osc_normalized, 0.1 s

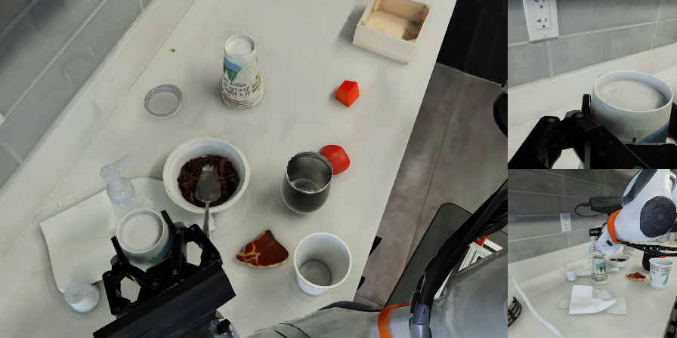R 481 173 228, 90 -39 -21, -40 -92 1, 66. Camera 242 255 789, 27 -38 -88, -81 -58 0

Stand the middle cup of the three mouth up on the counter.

[0.001, -0.002, 0.000, 0.000, 0.000, 0.000, -0.50]
